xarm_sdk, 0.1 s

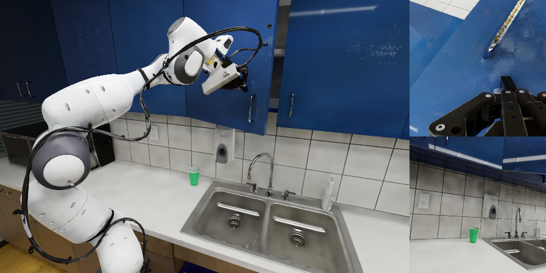R 447 -287 746, 69 -47 -55, 16 84 -52, 0. Camera -361 -432 824, 88 34 -32, 36 -93 0
arm.set_servo_cartesian([447.3, -287.5, 745.8, -136.8, 40.9, -159.4])
arm.set_gripper_position(0)

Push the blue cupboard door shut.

arm.set_servo_cartesian([487.6, -304.8, 761.9, -138.6, 44.2, -160.6])
